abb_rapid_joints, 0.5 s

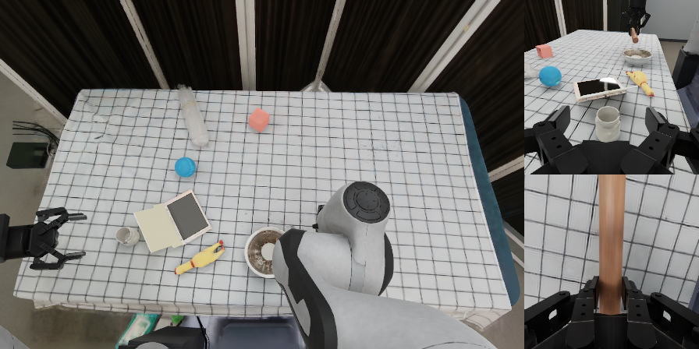R joints -32 -15 53 -164 25 154 33, 343 -159 101, 2 0 -100, -98 -17 -1, 25. L joints 18 35 42 -127 -54 75 129, 309 439 120, 23 -92 -32, -97 -24 -1, 85. Camera 204 -8 830, 38 2 -92, 6 -100 1
T_ROB_R: MoveAbsJ [-31.9,-14.7,53.2,-164.1,25.5,153.5,32.6], vmax, fine, tool0;
T_ROB_R: g_MoveTo 24.9;
T_ROB_L: MoveAbsJ [18.0,34.6,42.3,-126.5,-54.4,75.2,128.6], vmax, fine, tool0;
T_ROB_L: g_MoveTo 84.9;

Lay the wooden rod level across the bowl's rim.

T_ROB_R: MoveAbsJ [-25.0,-14.7,61.0,-161.6,27.4,151.6,39.4], vmax, fine, tool0;
T_ROB_R: g_MoveTo 0.0;
T_ROB_L: g_MoveTo 84.6;
